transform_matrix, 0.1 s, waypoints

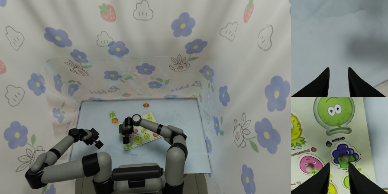R 365 95 44, -1 0 -100, 0 100 0, 27. L 301 322 107, 0 -2 -100, -73 69 -1, 27. Camera -98 -44 1299, 52 -1 -85, -6 -100 -2
right matrix: -1.000 -0.004 -0.006 0.365 -0.004 1.000 0.002 0.095 0.006 0.002 -1.000 0.044; gripper: 0.027
left matrix: -0.686 -0.727 0.002 0.301 -0.727 0.686 -0.019 0.322 0.012 -0.015 -1.000 0.107; gripper: 0.027

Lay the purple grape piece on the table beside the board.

right matrix: -1.000 0.007 -0.010 0.366 0.007 1.000 0.006 0.094 0.010 0.006 -1.000 0.045
left matrix: -0.675 -0.738 0.002 0.301 -0.738 0.675 -0.013 0.325 0.008 -0.010 -1.000 0.108
